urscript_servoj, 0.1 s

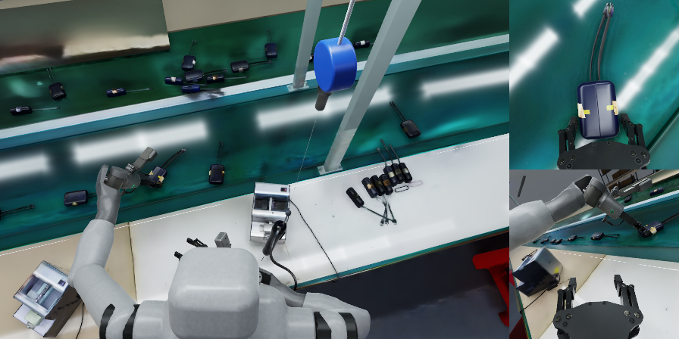R joints 8 27 -72 -105 43 -6 -4, 253 178 141, 43 90 -7, 79 -41 -45, 63. L joints -36 41 30 -60 -14 47 -42, 559 366 9, 43 -23 -87, -47 -88 0, 72. Camera -35 -43 1296, 46 0 -89, 4 -100 2
servoj([0.1423, 0.4649, -1.2598, -1.8407, 0.7491, -0.0990, -0.0770]) # right
rq_move(33) # right
servoj([-0.6264, 0.7131, 0.5279, -1.0490, -0.2392, 0.8162, -0.7312]) # left
rq_move(2) # left

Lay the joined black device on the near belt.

rq_move(30) # right
servoj([-0.6251, 0.7154, 0.5275, -1.0538, -0.2389, 0.8192, -0.7300]) # left
rq_move(0) # left
